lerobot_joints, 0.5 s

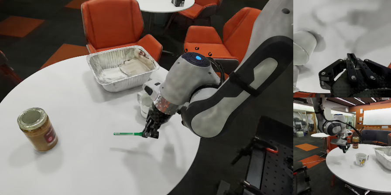R joints -7 27 17 -134 -1 176 -23, 569 127 85, 25 16 -95, -50 86 2, 11. Camera 404 474 660, 32 -63 -71, -85 -52 7
{"j1.pos": -6.9, "j2.pos": 27.4, "j3.pos": 16.7, "j4.pos": -133.6, "j5.pos": -1.5, "j6.pos": 176.3, "j7.pos": -22.6, "grip.pos": 12}

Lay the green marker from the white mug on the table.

{"j1.pos": -3.2, "j2.pos": 36.9, "j3.pos": 14.0, "j4.pos": -132.0, "j5.pos": -1.9, "j6.pos": 186.6, "j7.pos": -24.0, "grip.pos": 0}
